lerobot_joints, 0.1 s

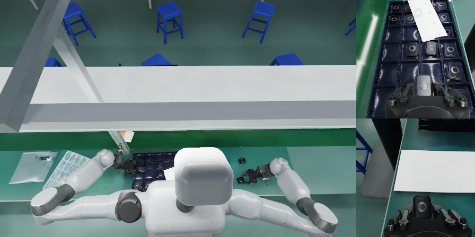R joints 39 -18 -105 99 9 22 -63, 190 -415 66, -6 47 -88, 99 12 0, 39. L joints 121 0 -56 -113 -24 0 48, 266 261 128, 1 -58 -81, -100 1 -2, 39. Camera -95 41 1456, 49 -3 -87, -3 -100 1
{"right_j1.pos": 39.5, "right_j2.pos": -18.2, "right_j3.pos": -105.4, "right_j4.pos": 99.2, "right_j5.pos": 9.1, "right_j6.pos": 21.6, "right_j7.pos": -63.2, "right_grip.pos": 43, "left_j1.pos": 121.3, "left_j2.pos": -0.4, "left_j3.pos": -56.0, "left_j4.pos": -112.8, "left_j5.pos": -24.1, "left_j6.pos": 0.1, "left_j7.pos": 47.8, "left_grip.pos": 43}

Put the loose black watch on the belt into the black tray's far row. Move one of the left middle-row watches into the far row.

{"right_j1.pos": 40.7, "right_j2.pos": -14.5, "right_j3.pos": -105.3, "right_j4.pos": 106.8, "right_j5.pos": 11.5, "right_j6.pos": 12.9, "right_j7.pos": -62.0, "right_grip.pos": 31, "left_j1.pos": 123.3, "left_j2.pos": 8.3, "left_j3.pos": -55.7, "left_j4.pos": -111.0, "left_j5.pos": -30.9, "left_j6.pos": -1.2, "left_j7.pos": 39.5, "left_grip.pos": 31}
